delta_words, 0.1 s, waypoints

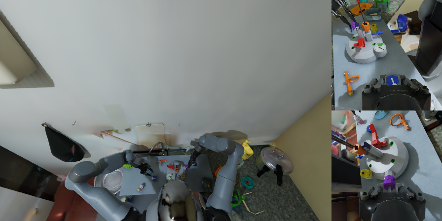R 203 1194 454, -41 82 -40, 18 50 85, 33. L -125 1169 374, 59 79 -18, -35 5 -94, 33. Camera 1313, 0 72 70, 100 1 0

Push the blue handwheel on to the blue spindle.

R tipaway 0 close 14 L left 1 down 40 away 1 tipaway 4 cw 17 tipleft 11 open 1
